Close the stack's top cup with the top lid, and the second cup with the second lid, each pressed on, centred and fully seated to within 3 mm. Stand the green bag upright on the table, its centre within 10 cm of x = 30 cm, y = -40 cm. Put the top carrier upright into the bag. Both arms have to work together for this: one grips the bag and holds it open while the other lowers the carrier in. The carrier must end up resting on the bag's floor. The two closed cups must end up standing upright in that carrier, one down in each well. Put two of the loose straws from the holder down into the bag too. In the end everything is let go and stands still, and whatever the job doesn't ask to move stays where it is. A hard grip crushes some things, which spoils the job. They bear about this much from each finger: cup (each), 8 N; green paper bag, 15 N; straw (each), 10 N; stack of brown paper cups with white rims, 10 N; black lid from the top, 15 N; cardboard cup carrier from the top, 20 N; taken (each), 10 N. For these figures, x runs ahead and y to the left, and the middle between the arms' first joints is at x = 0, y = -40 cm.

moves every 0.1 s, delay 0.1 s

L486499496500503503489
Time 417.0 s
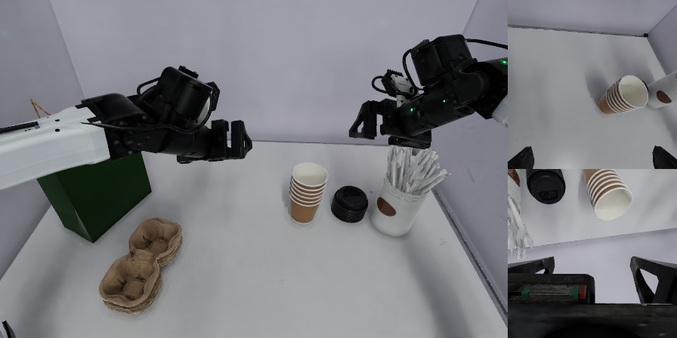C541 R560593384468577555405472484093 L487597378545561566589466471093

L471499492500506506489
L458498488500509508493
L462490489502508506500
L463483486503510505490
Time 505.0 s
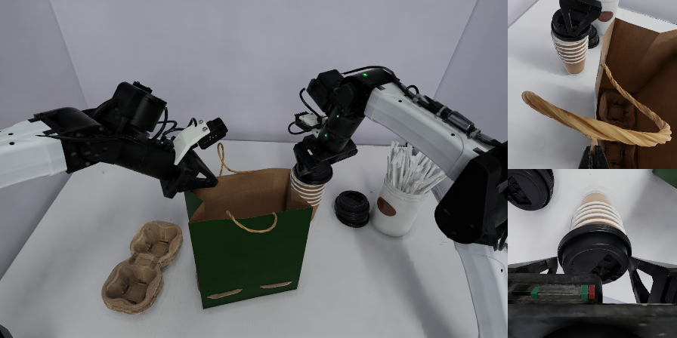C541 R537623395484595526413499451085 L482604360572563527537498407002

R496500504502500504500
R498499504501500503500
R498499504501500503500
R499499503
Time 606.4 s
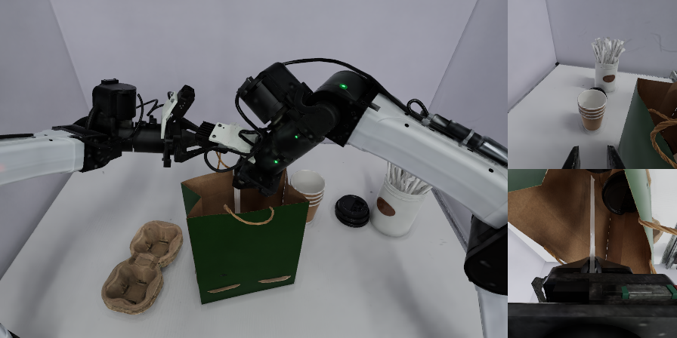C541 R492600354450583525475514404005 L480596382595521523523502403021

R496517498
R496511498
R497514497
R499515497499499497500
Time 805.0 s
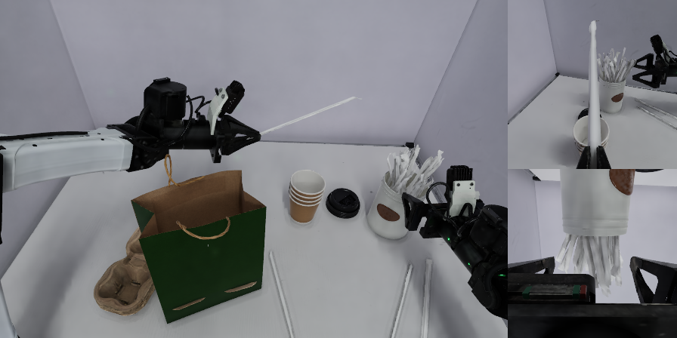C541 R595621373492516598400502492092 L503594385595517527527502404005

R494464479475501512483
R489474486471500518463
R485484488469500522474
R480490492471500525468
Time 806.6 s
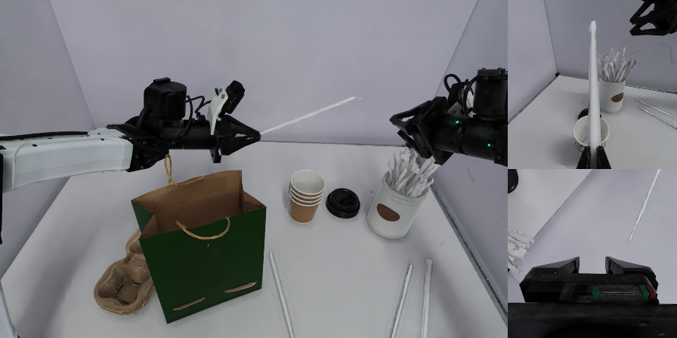C541 R567582382463541583439421511031 L503594385595517527527502404005

R465482513486502523500
R470485510487502520500
R478491504490501513500
R482496504493500508500
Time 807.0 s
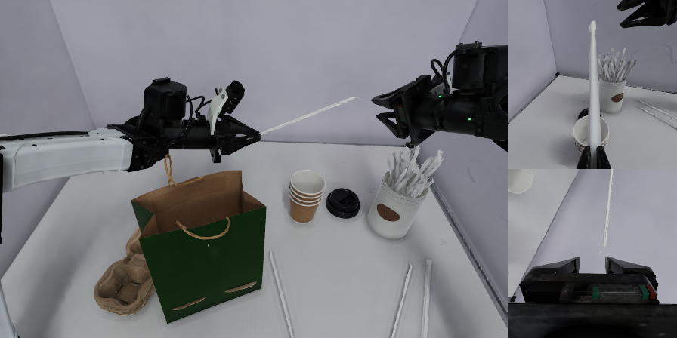C541 R558577387456541580459412522031 L503594385595517527527502404005

R485499505495499505500
R485501507497499503500
R484500507498498502500
R485497507
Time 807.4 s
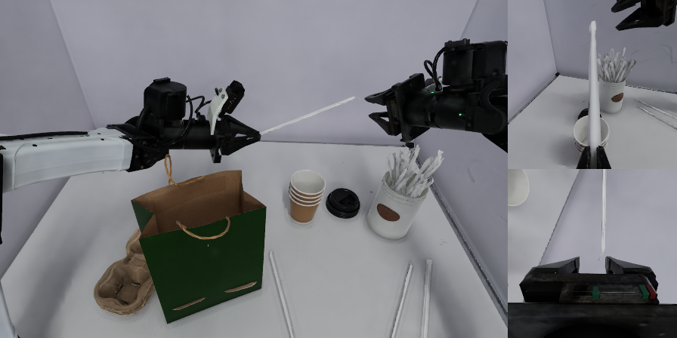C541 R556578389455543579464411528031 L503594385595517527527502404005

R485493507
R486491508501498502500
R485491508
R487490506
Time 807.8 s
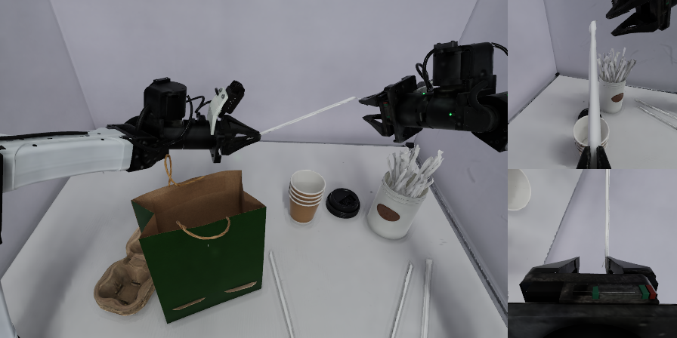C541 R554580391455544578465411530031 L503594385595517527527502404005

R488490504502498501500
R490489501502498501500
R490488501503498501500
R490489501503498500500
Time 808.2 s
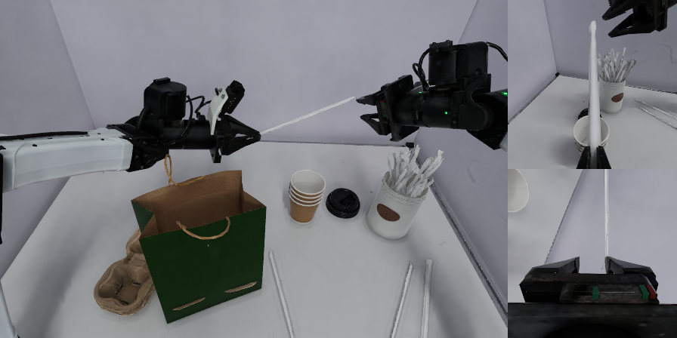C541 R554581392455544577465411530031 L503594385595517527527502404005

R490489501503498500500
R492490501
R496495501
hold
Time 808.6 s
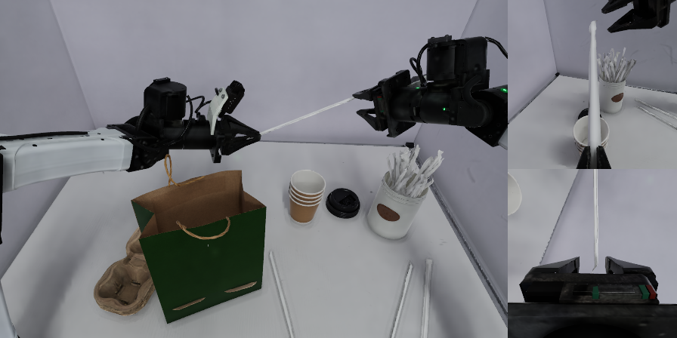C541 R551578392453542578466410528031 L503594385595517527527502404005

R501502500
R501502500
hold
hold
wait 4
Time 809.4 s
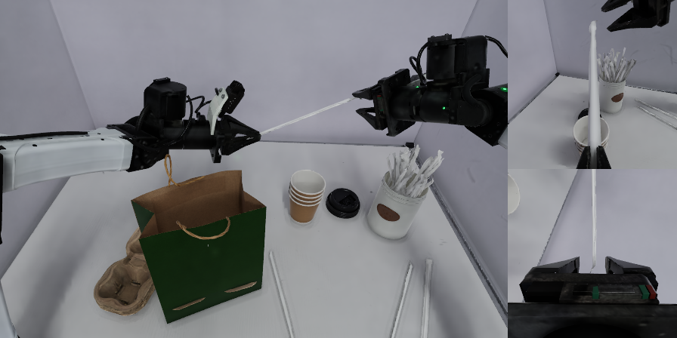C541 R551577392453542578465410527031 L503594385595517527527502404005

hold
R498503505
R495505509
R494506512
R494502510
R495497508
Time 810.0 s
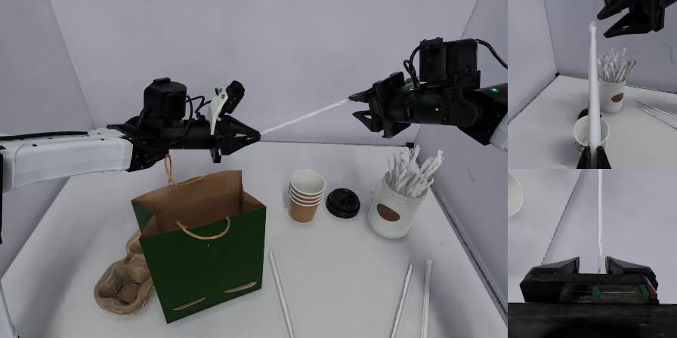C541 R550581394453544576464411529031 L503594385595517527527502404005

R496492508
R495491509503500502500
R495494510
R495497510
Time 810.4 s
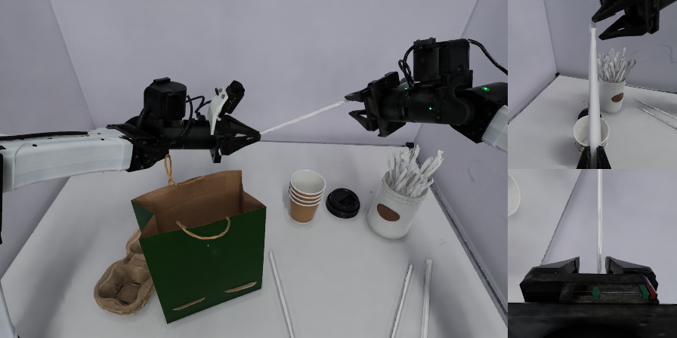C541 R549581396453544577464411529031 L503594385595517527527502404005

R496496507
R497494505
R498492503
R498491502
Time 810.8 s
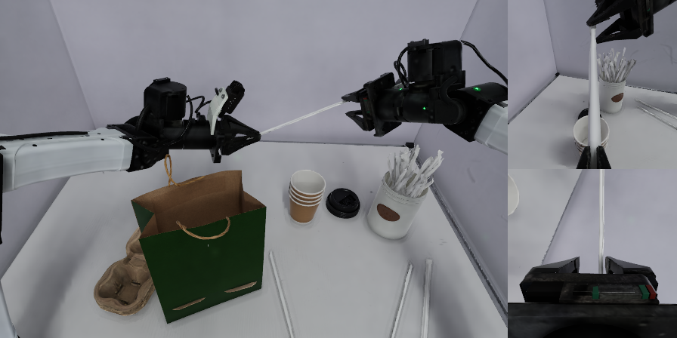C541 R548582398453544576464411529031 L503594385595517527527502404005

R498492502
R498492502
R498494501
R499497501501501501476
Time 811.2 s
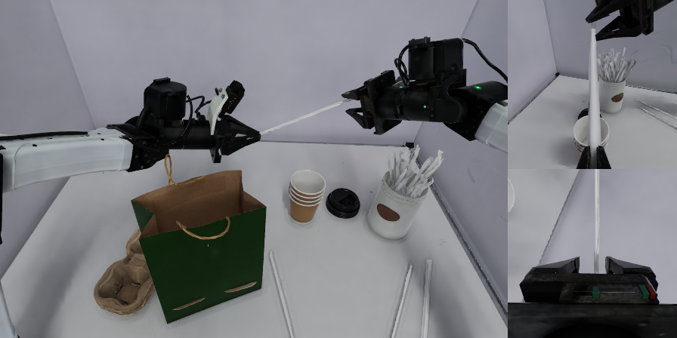C541 R547581398452543577465411528031 L503594385595517527527502404005

R500500500500501500476
R500501500499501500485
hold
hold
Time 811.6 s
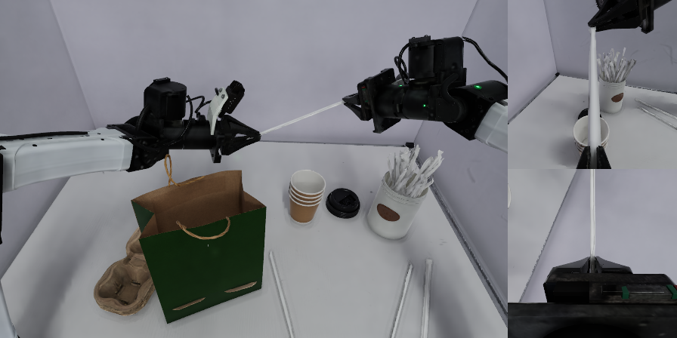C541 R547580399452542577465410527005 L503594385595517527527502404005

hold
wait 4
L500500499499500500527
L501500499500500500528
L500500500500500500519
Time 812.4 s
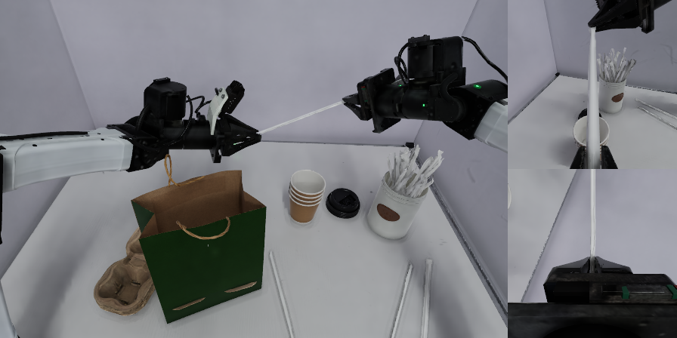C541 R547580399453542578466410528004 L503594385595517527527502404021

hold
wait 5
R514495503501499498500
R528490506502499497500
R531488506502499497500
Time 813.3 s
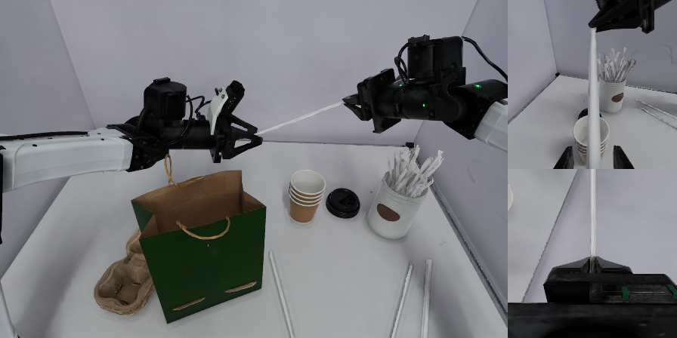C541 R548580399453543577465411528004 L503594385595517527527502404031

R532484504506497491500
R526482497509494485500
R519479492512491479500
R519476489514491476500
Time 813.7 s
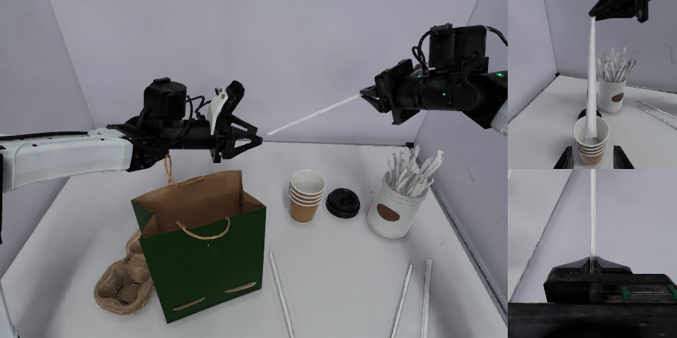C541 R557576401456543579458413524004 L503594385595517527527502404031

R519473488515491475500 L500488499
R520471486516492474500 L500476499
R522468485516492474500 L502464498500500501500
R524466485517493473500 L504455498
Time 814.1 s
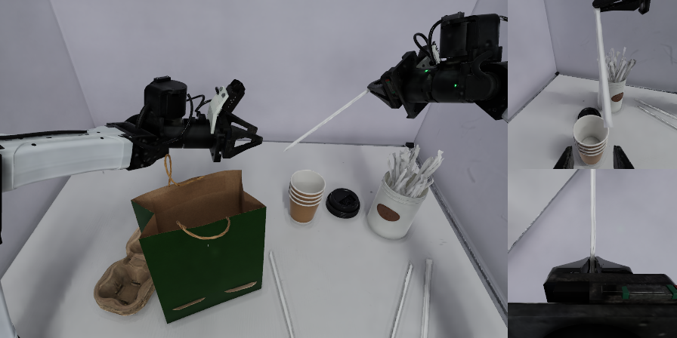C541 R559572400458544579438422510004 L503592386595518527527502404031

R525465485517494473500 L512461494499500503500
R526467485516495472500 L519472490497500506500
R525469485515495472500 L527485486496500509500
R525469485515495471500 L531497487495500512500
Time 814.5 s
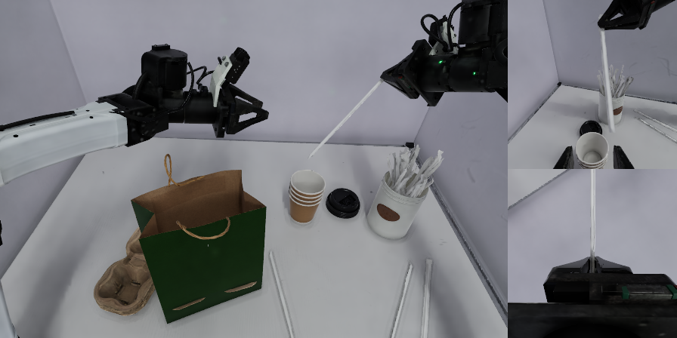C541 R563565398462542582421439495004 L506577385595517527527504404031

R526470485514496471500 L532511492494499514500
R526471485514496471500 L531521496492498516500
R522476486511497478500 L522525499493497514500
R520478487510498480500 L519521498494497512500
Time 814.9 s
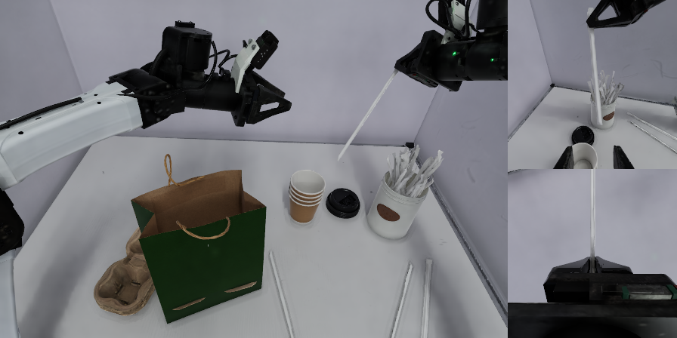C541 R568558396467541585409462483004 L516571381594523525525504403031

R519480488508498483500 L516517497496498511500
R518480488508498484500 L517511497497498510500
R517481490507499486500 L516510497498499508500
R516484491506500487500 L511515498498499507500
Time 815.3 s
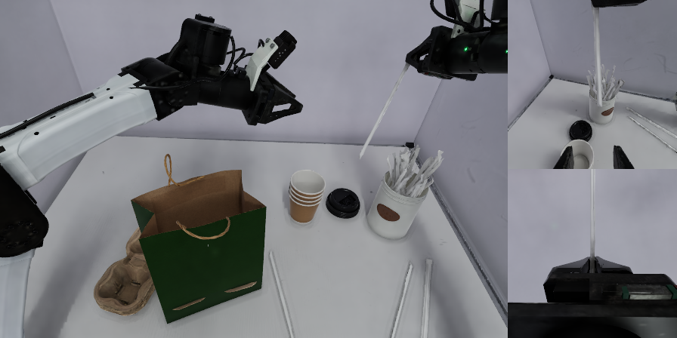C541 R571554394470541586405477478004 L520571380592530526526502404031

R515485491506500488500 L507518499498500506500
R515485492506500488500 L505517501498500505500
R515487493505500488500 L505514501499500504500
R515486492505500489500 L505512502500500504500
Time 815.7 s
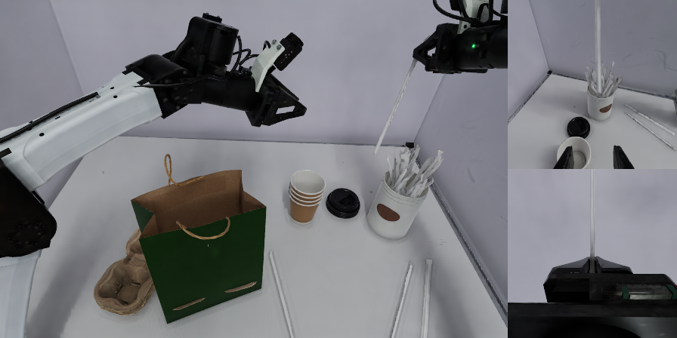C541 R572552393472540587404489475004 L521573379591534526527501404031

R513488494505500491500 L505510502500500503500
R511493496503501494500 L505509501
R510496497502501496500 L504507499
R509496497501502498500 L502503499
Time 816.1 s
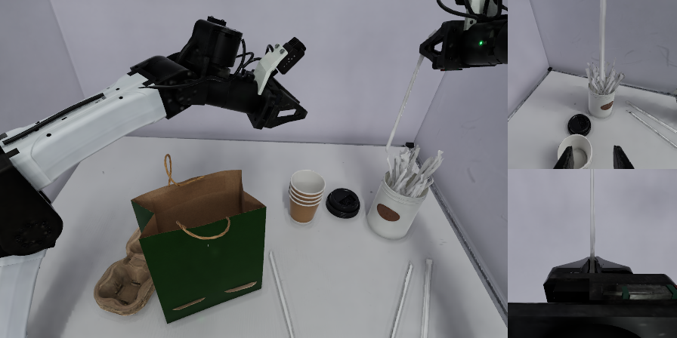C541 R574549392474540588404496473004 L522575380590536526527501404031

R509495497
R509494497 L499497500
R507495498 L499497501
R505496498 L500498500
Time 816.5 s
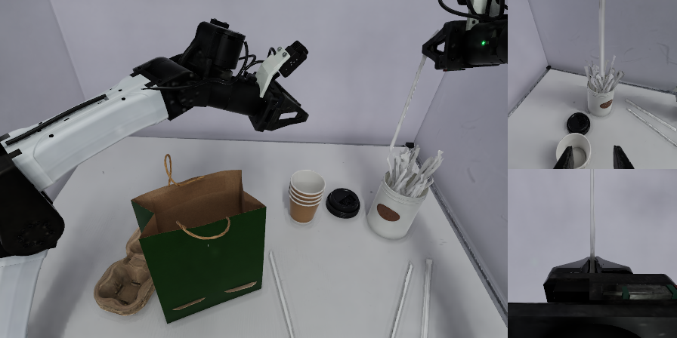C541 R575549392475540588404498474004 L522576379589537525527502404031

R502496497
R501496497
R501496497
R500496497
R500497497
R500497498
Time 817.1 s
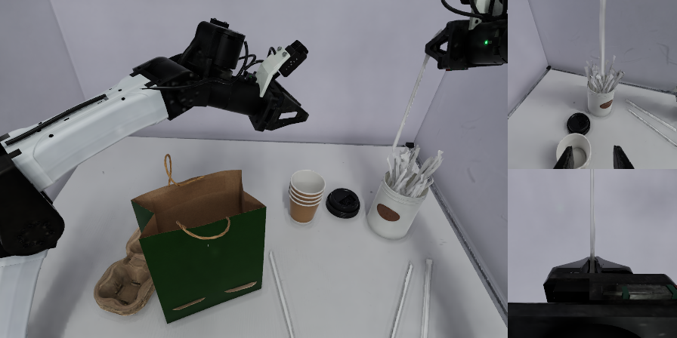C541 R576549391476540589403498475004 L522576379590537525527502404031

hold
hold
R499502502
R499502502
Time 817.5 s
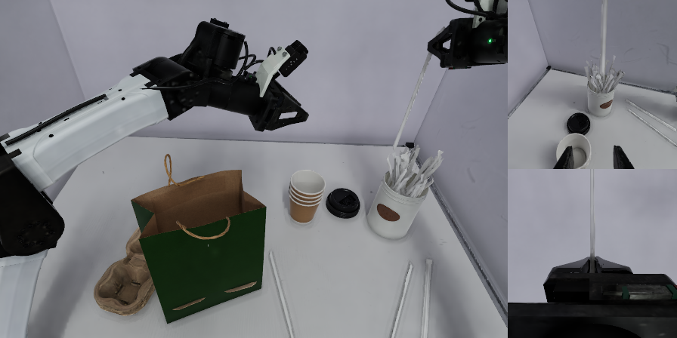C541 R576548391476539589403498475004 L522576379590537525527502404031

R499502502
R499502502
R499502502
R499502502
R499502502
R499502502
R499502502
R499502501
R499511496502499495500
R499521491505499491500
R500529490505499490500
R501523491507500492500
R499512496509499496500
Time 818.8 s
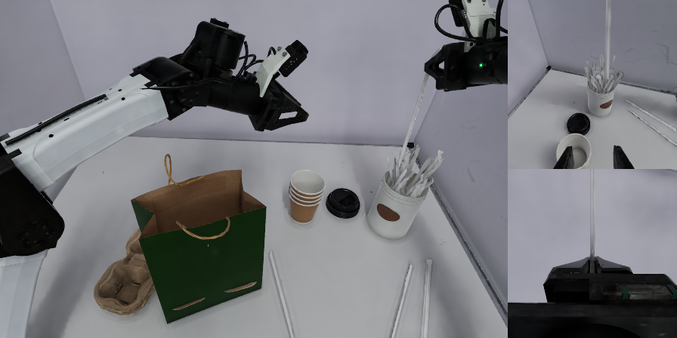C541 R578557389479542588403504475004 L522576379590537525527502404031

R499513500508499498500
R498518502505499499500
R499520502504499499500
R500519502504499499500
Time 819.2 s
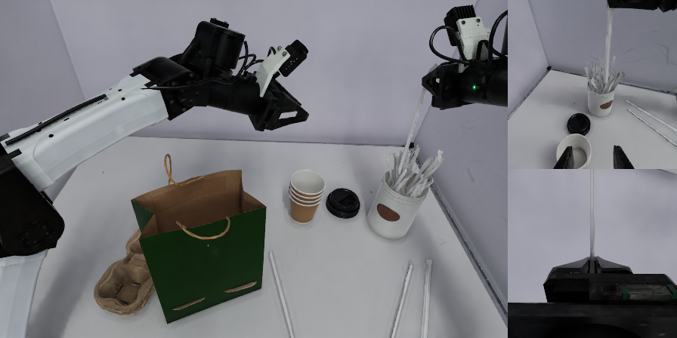C541 R578563388480540590403507475004 L522576379590536525527502404031

R500516500504499500500
R500512499504499500500
R499505499504499500500
R499504499504499500500
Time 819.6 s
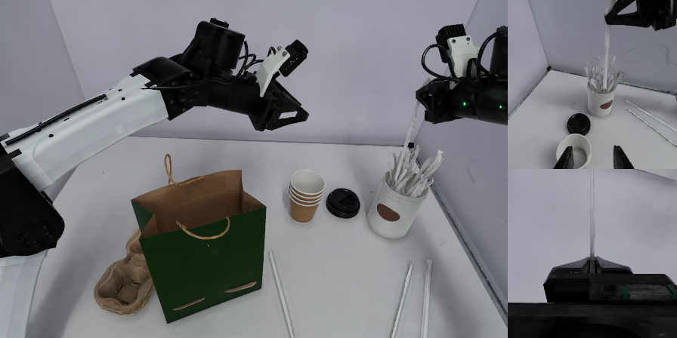C541 R578570388480540590403508475004 L522576379590536525527502404031

R499505499504499500500
R500509498503499500500
R500510498
R500509499
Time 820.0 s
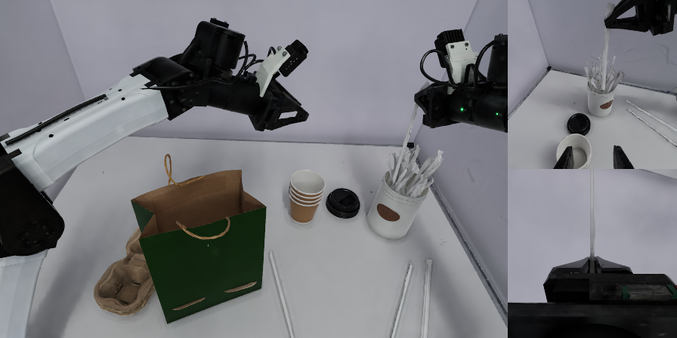C541 R578571388480538590403508475004 L522576379590536525527502404031

R500507499
R500505499
R500503498
R501502498
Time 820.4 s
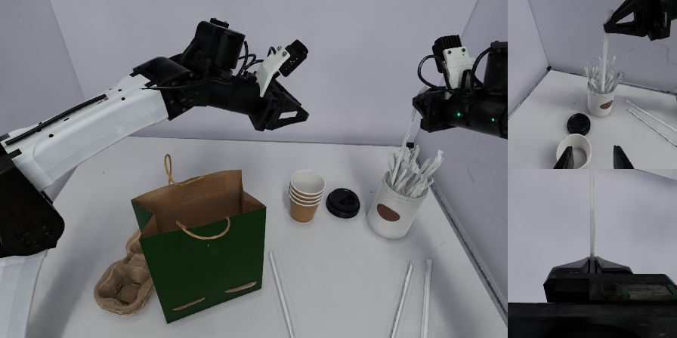C541 R578573389480538590403508475004 L522576379590536525527502404031

R501502497
R501503497
R500502498
hold
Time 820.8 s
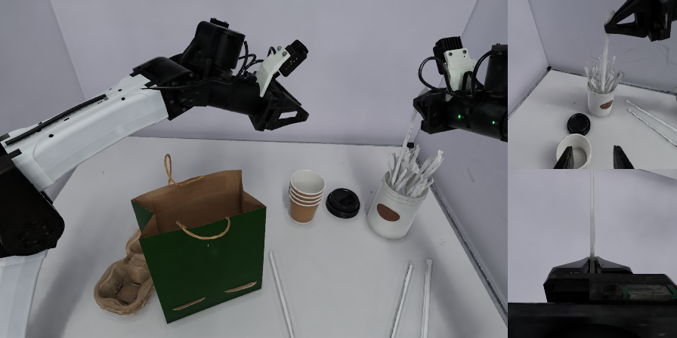C541 R578574388480537591403509475004 L522576379590536525527502404031

hold
hold
hold
hold
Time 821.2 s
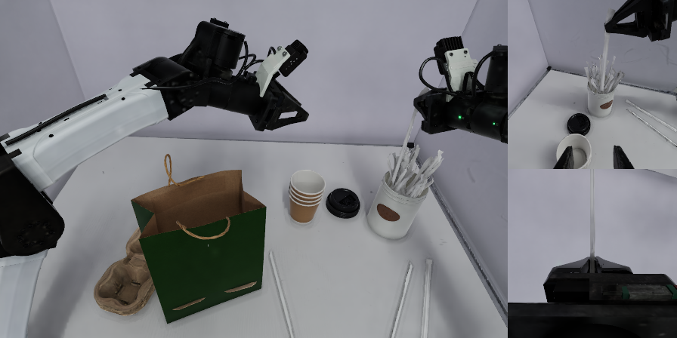C541 R578573388480536591404509475004 L522576379590536525527502404031

hold
R499504500
R498507499
R498509499
R498506499
R498503500500499501500
R499503500
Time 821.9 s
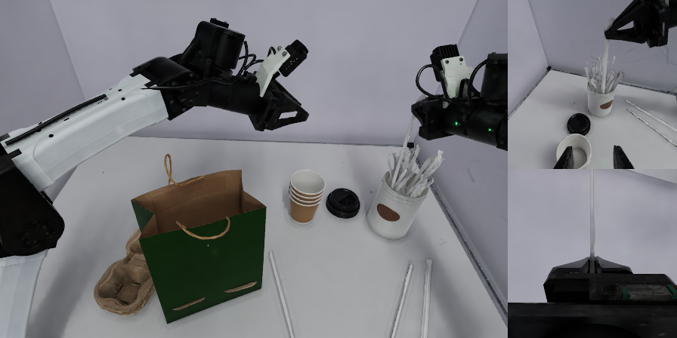C541 R578577388480537591404509475004 L522576379590536525527502404031

R500505500
R501508500500500502500
R502507501
R501503501
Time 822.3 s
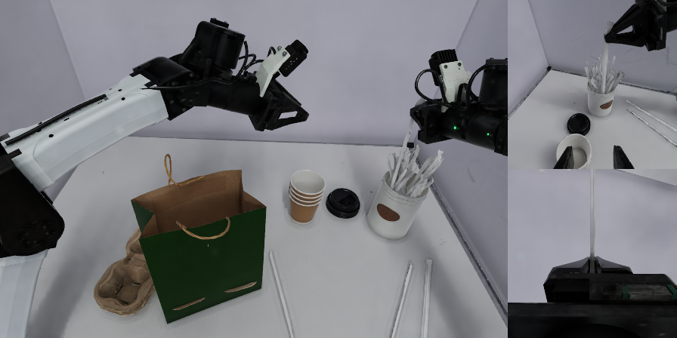C541 R578579388479538590404509474004 L522576379590536525527502404031

R501503501
R501503501
R501506500501500503500
R502507501
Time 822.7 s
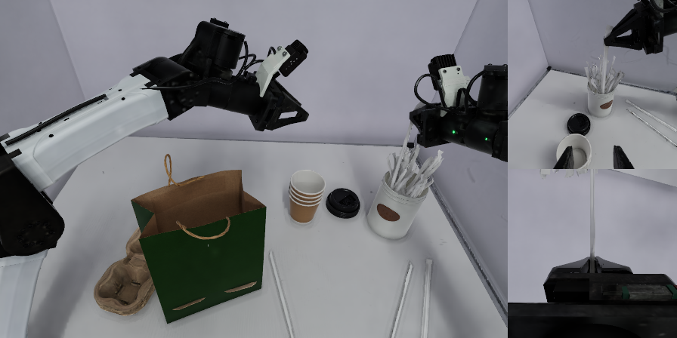C541 R579581388479538590404508474004 L522576379590536525527502404031

R502506501
R501503501
R500502501
R500503500
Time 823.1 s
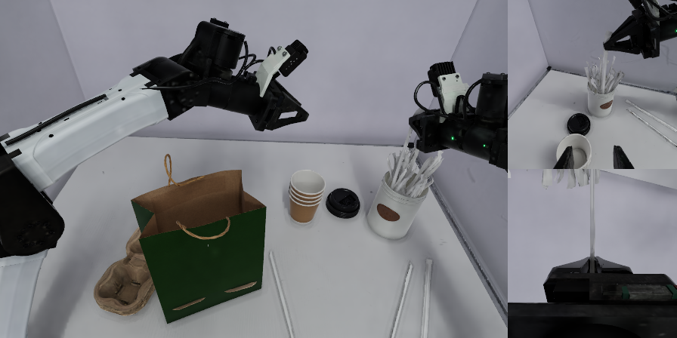C541 R580584388479538590404508474004 L522576379590536525527502404031

R500505500
R500507500
R500507500
R500506501
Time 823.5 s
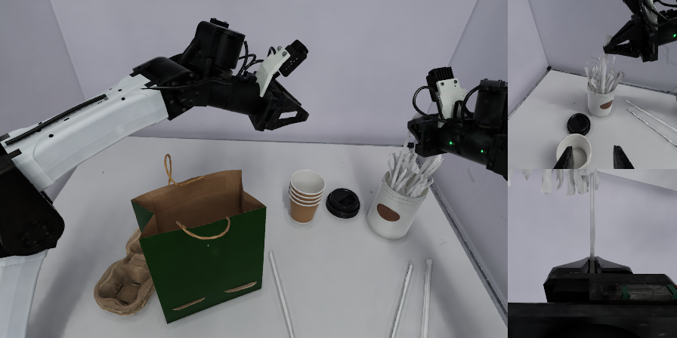C541 R580587388479537590404507474004 L522576379590536525527502404031

R500503501
R501504501
R501505500
R501507500
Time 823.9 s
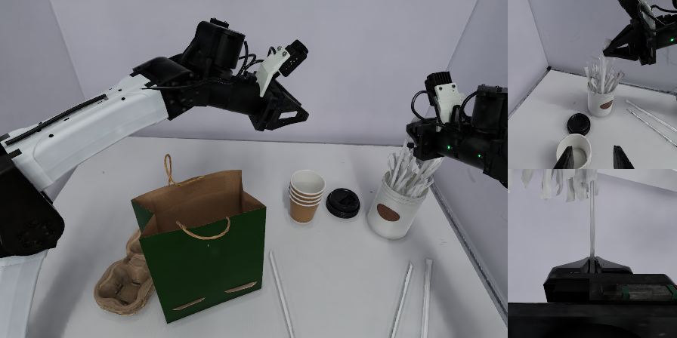C541 R580589388479537590404507474004 L522576379590536525527502404031

R500507500
R500508500
R500509500
R500507500
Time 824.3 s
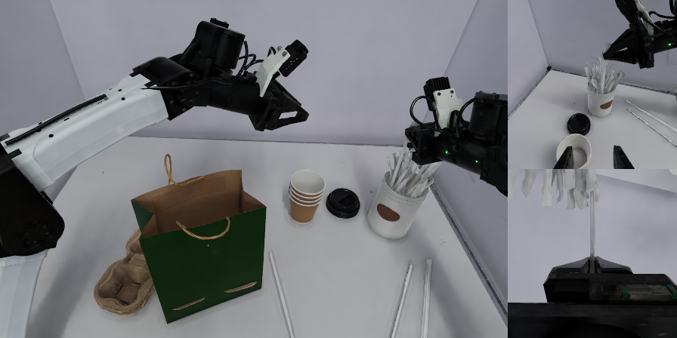C541 R580591389478536591404507474004 L522576379590536525527502404031

R500507500
R500508500
R500510500
R501510500
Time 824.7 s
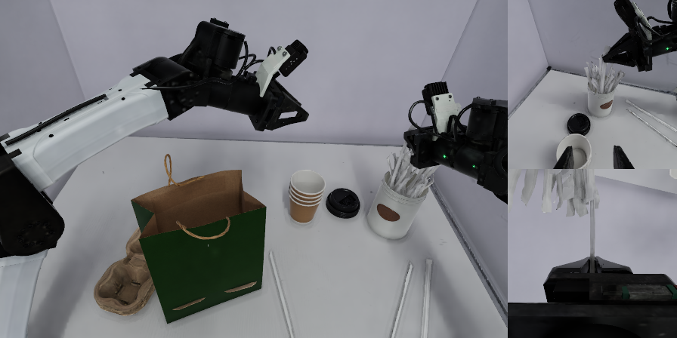C541 R580593389478536591404507474004 L522576379590536525527502404031

R501510500
R501511500
R500509499
R500509499
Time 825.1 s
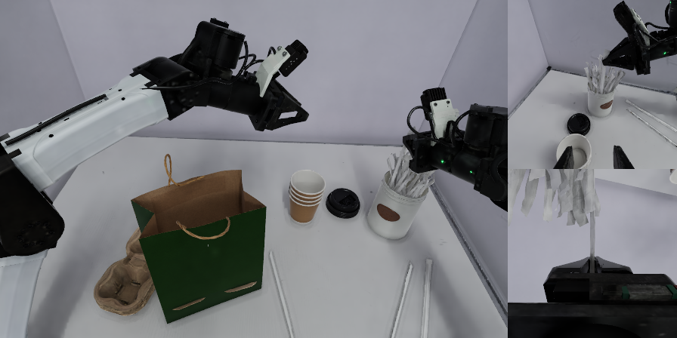C541 R581596389479536591404507474004 L522576379590536525527502404031

R500509499
R500510500
R500512500
R501512500
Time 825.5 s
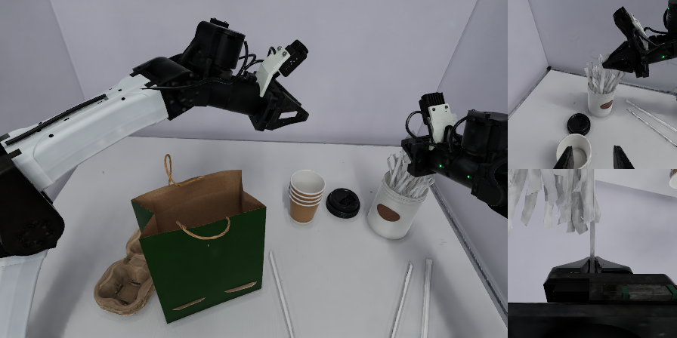C541 R581598389478535591404507474004 L522576379590536525527502404031

R501513500
R500511500
R500512500
R500513500
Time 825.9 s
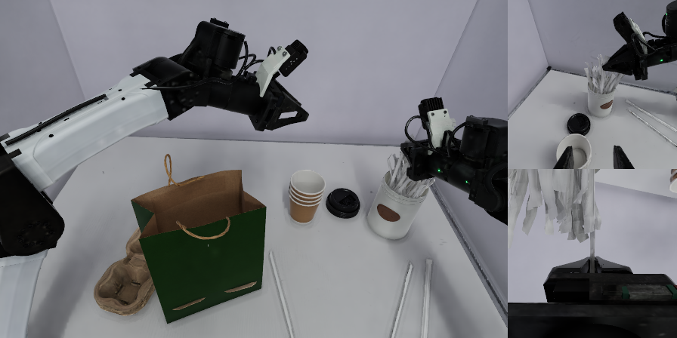C541 R581601388478535591404507475004 L522576379590536525527502404031

R500515500
R500515500
R500515500497500501500
R500516501497500501500
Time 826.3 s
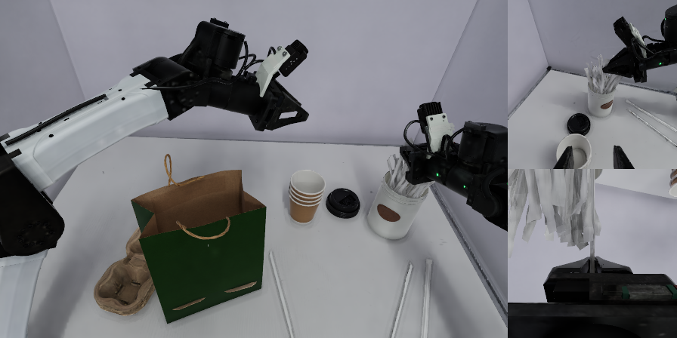C541 R581603388478534591404507475004 L522576379590536525527502404031

R500515501497500501500
R500514501497500501500
R500512501496500501500
R499511501496500501500
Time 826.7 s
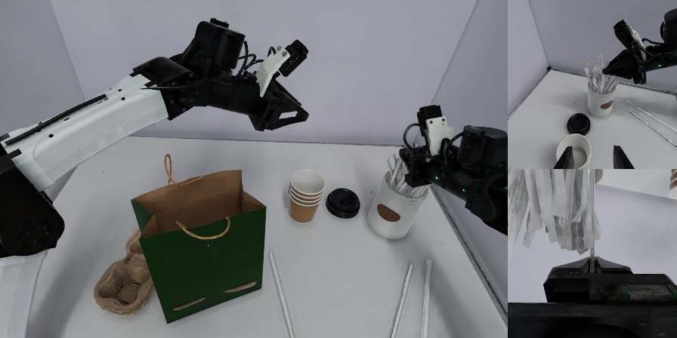C541 R581604388478534592404507474004 L522576379590536525527502404031

R499511501496500501500
R499511501496500501500
R499510501496500500500
R499510501497500500500
R500507500
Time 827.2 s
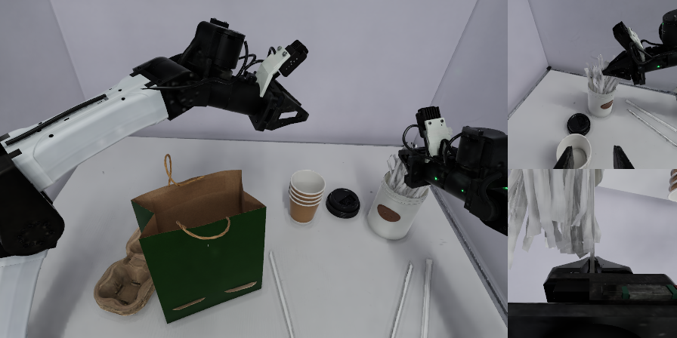C541 R581605389478535591404506474004 L522576379590536525527502404031

R500504499
R500503499
R500502499
R500502499
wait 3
R500501499499500500516
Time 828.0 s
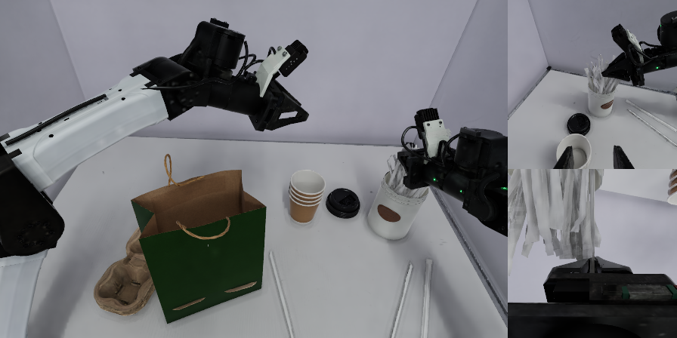C541 R581606389478536591404506474004 L522576379590536525527502404031

R500501499499500500516
R500500500500500500512
R500497501
R500496501
